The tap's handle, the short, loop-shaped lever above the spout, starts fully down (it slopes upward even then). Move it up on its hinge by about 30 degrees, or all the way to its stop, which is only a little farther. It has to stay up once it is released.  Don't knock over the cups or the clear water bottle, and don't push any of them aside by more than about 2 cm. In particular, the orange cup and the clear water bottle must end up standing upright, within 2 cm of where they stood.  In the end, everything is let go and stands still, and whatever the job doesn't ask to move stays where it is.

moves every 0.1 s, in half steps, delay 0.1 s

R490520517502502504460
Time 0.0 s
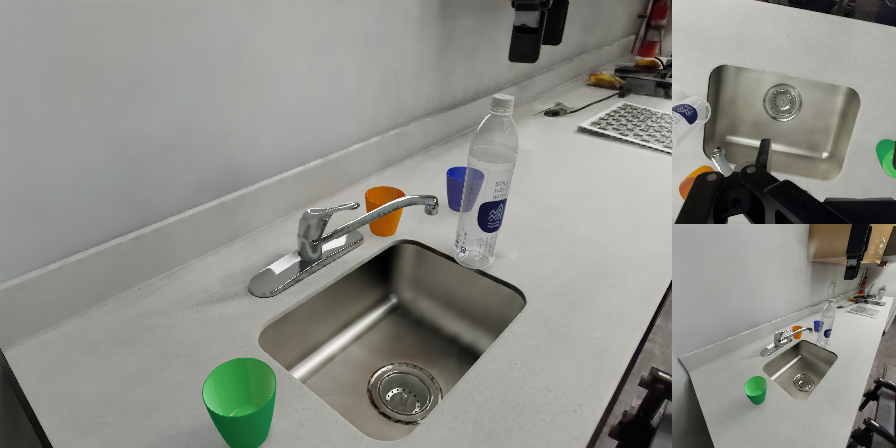C531 R543521350504600499444501417088e633445275

R481542535505504506460
R471562551507506510460
R468576561507506510460
R470580565508508509460
R470580565510508510460
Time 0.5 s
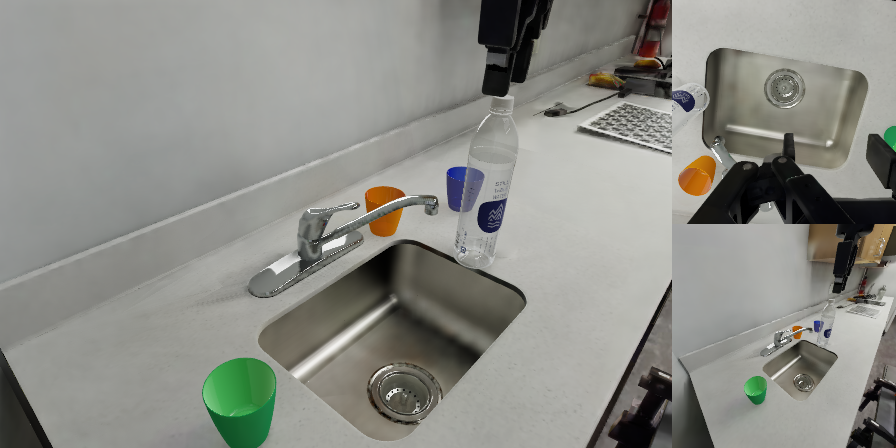C531 R538529356499600501443501418052e630444278

R470578565510508510460
R472576564510508510462
R473574565510508510471
R473576565510508510480
R472576564510508510490
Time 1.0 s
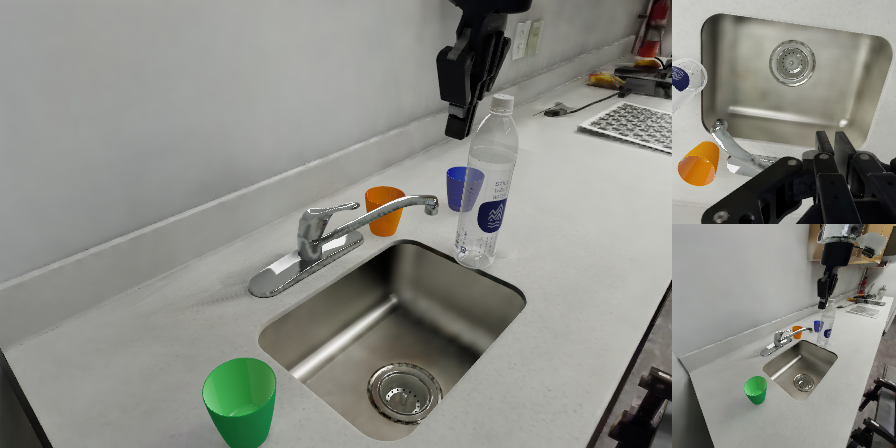C531 R532543367493600506440501420005e622443285

R472578564510508510500
R470578563510510513500
R471578561509510512500
R471580558509510512500
R469582557509510512500
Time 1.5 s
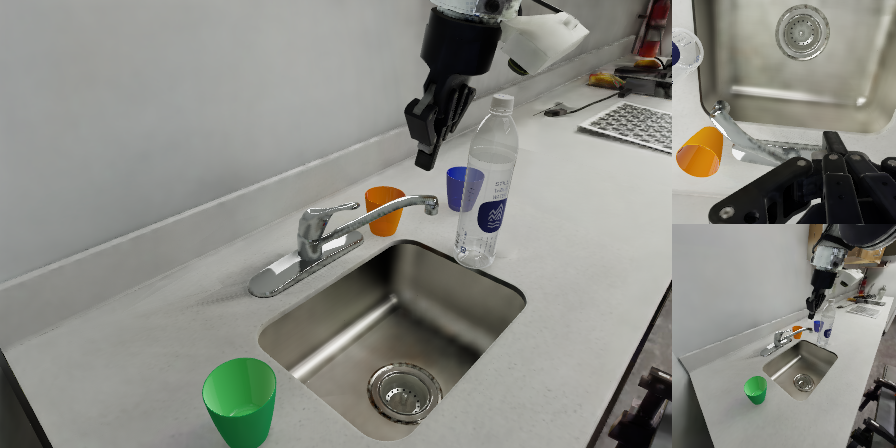C531 R526557378486598513437501422000e613444294

R469582554509510512500
R469584551508510513500
R469584551508510513500
R471578548508510513500
R469580547509510512500
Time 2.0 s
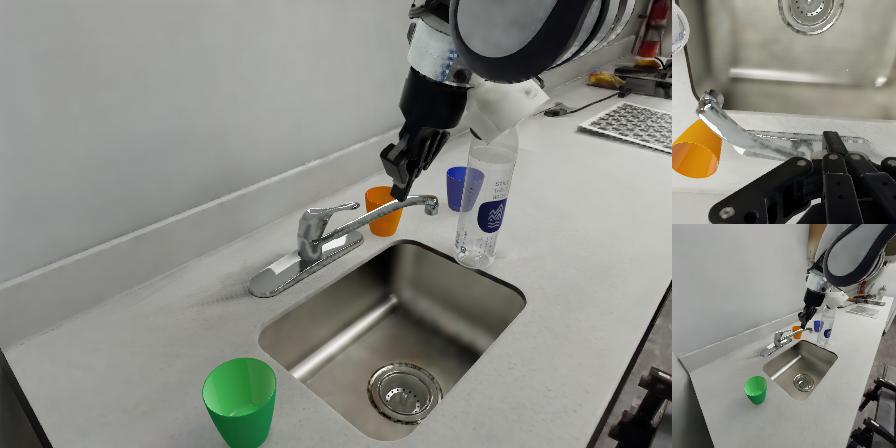C531 R521572386480596519434501425000e602447305

R468582546509510512500
R473562539506508509500
R472562537502506507500
R471560538501506506500
R467554540
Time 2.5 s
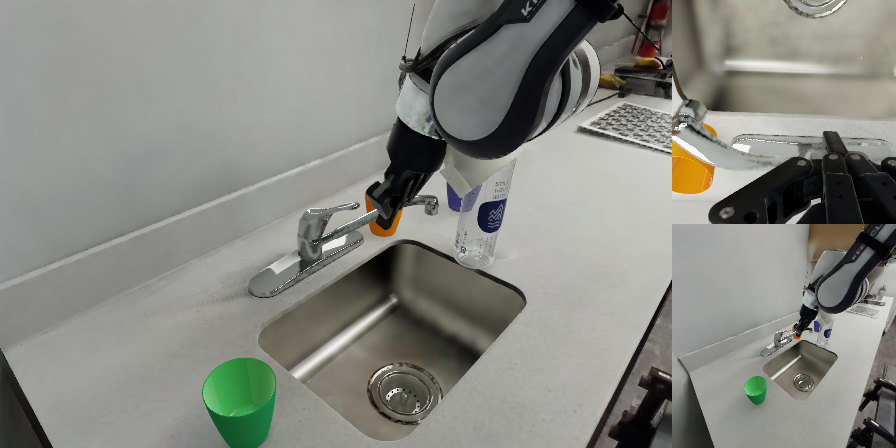C531 R517586391476594523432501427000e593453314

R464548541
R460530543
R459514544
R461490541
R465474536
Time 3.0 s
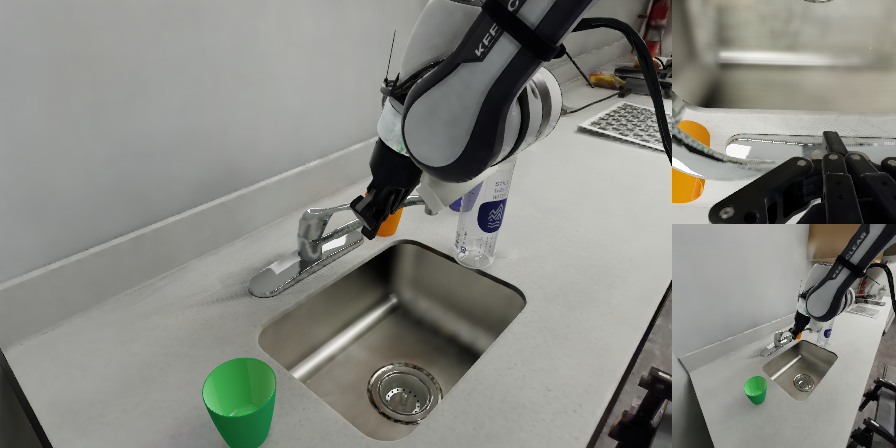C531 R512592397476594524432501427000e587458320

R467460533
R470452533
R469450534
R465448536
R463450539
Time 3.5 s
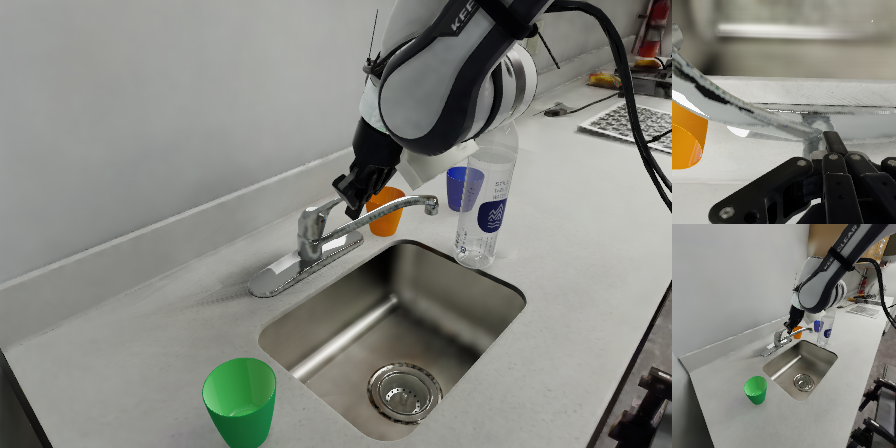C531 R506586402475594524432501427000e586459321

R461454541
R463462542
R463472542
R467482537
R472488534
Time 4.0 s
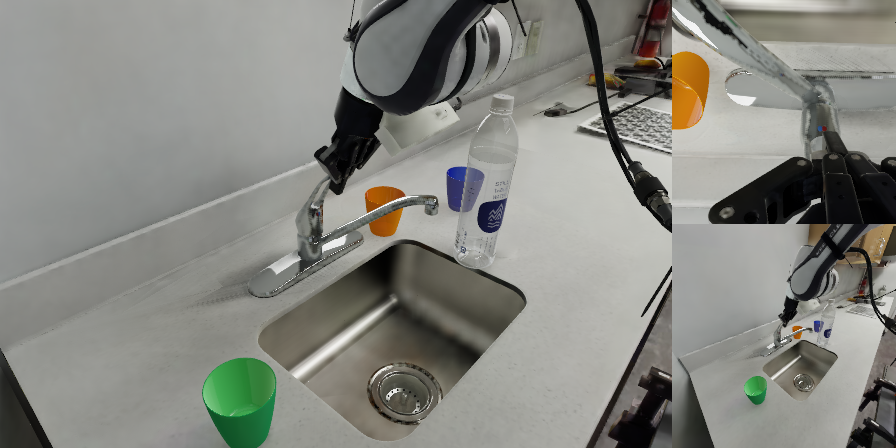C531 R500579408474594524432500427000e585459322

R479494524
R487498518
R496494509
R506492499
R522472484500502500540
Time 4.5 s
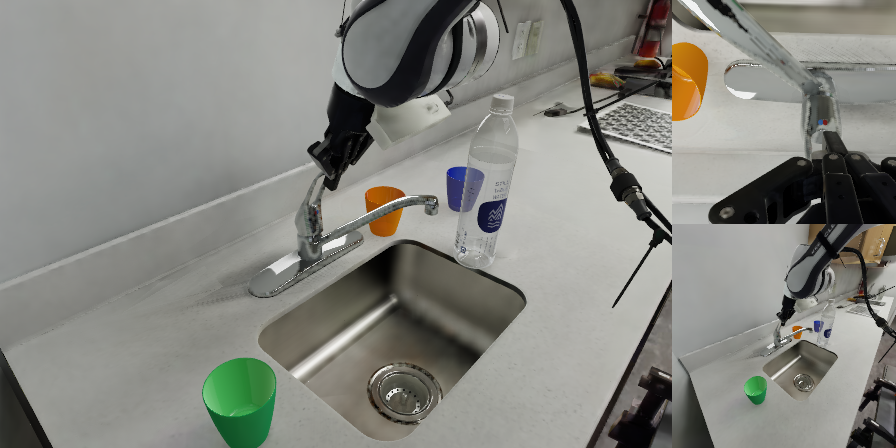C531 R498578410475594523432500427000e585460322

R536454469500502500540
R553424453500502500540
R570400438498502499540
R577382428498502499540
R581374426497502498540
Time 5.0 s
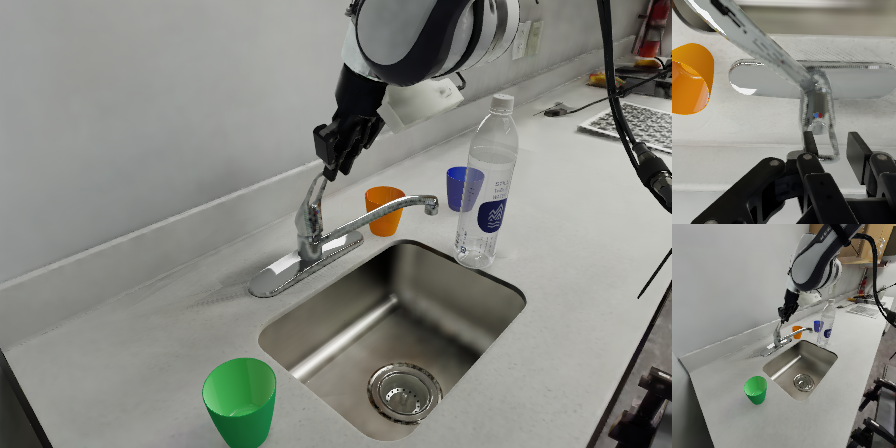C531 R501570406474593524432500427033e589455318

R576388432497502498540
R569404439498502496540
R554442456498504496532
R540470470498504496524
R530492480498504496515
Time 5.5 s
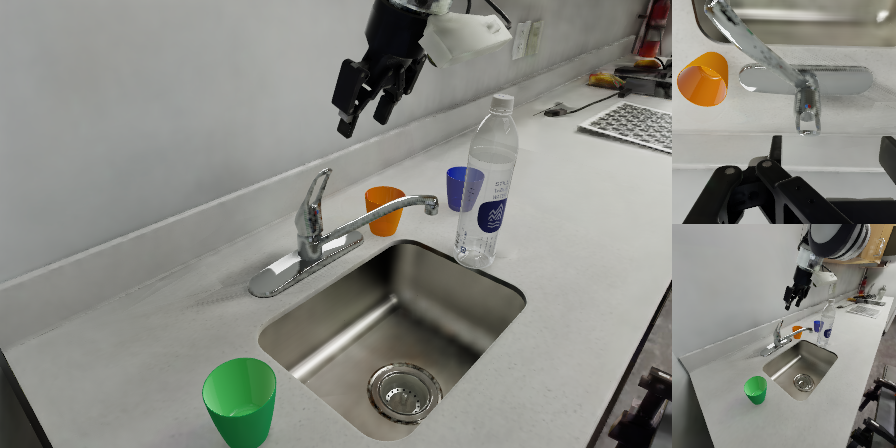C531 R509552398474593524432499427077e602447305

R522500487498502496506
R520502490
R519498492
R516496492
R510494493
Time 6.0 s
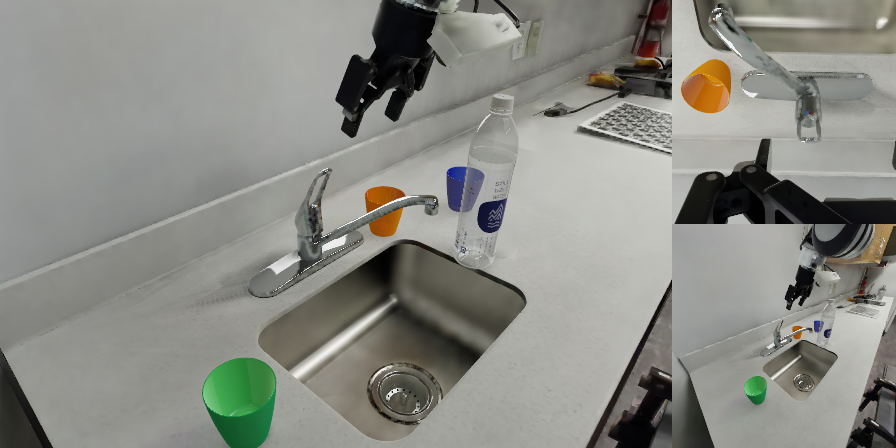C531 R511552397475594523431500427088e603447304

R506494495
R502496497
hold
hold
hold
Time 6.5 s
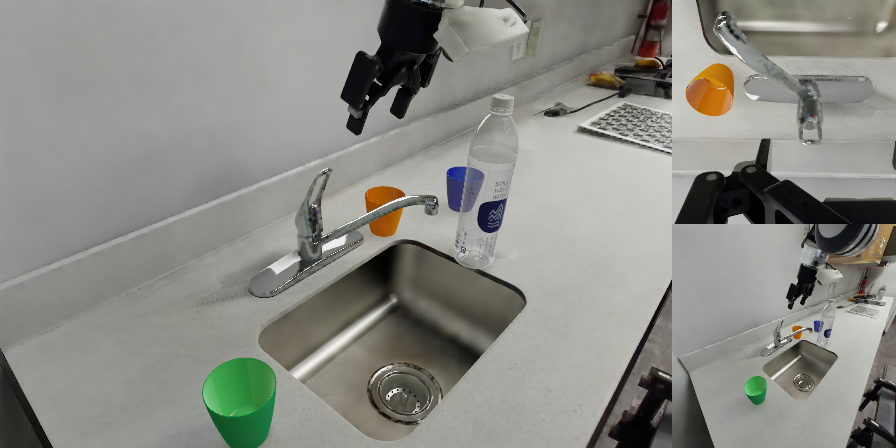C531 R513551396475594523431500428088e605446303

hold
hold
hold
hold
hold
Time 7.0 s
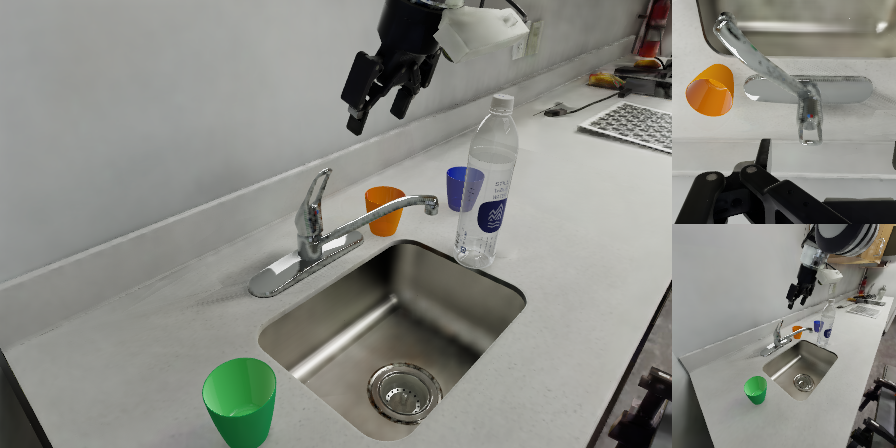C531 R513551396475594523431500428088e605446303

hold
hold
hold
hold
hold
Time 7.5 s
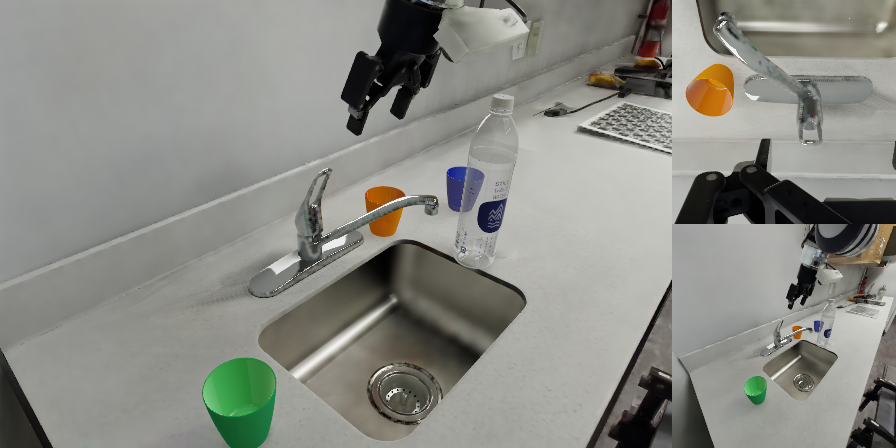C531 R513551396475594523431500428088e605446303

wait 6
R496498502
R496498502
R498498503
done
